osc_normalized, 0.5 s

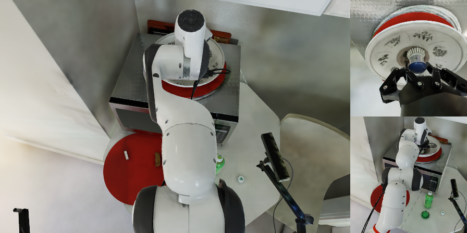R 855 -138 388, 42 -7 -90, 16 99 0, 59. Camera 252 -11 1028, 49 -7 -87, -13 -99 0

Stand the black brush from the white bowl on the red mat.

[-0.002, 0.005, 0.024, 0.000, 0.000, 0.000, 0.54]
